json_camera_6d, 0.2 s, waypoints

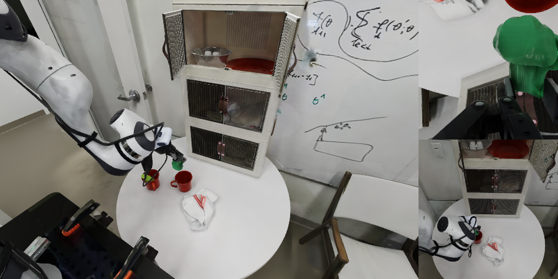R -123 82 821, 53 47 71, -50 -50 71, 31. Camera 821, 0 -78 -62
{"arm": {"position": [-0.123, 0.082, 0.821], "rotation": [-0.688, 0.725, 0.031, -0.498, -0.502, 0.707], "gripper": 0.031}}

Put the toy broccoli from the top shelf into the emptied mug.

{"arm": {"position": [-0.119, 0.115, 0.875], "rotation": [-0.720, 0.680, 0.142, -0.420, -0.589, 0.691], "gripper": 0.000}}
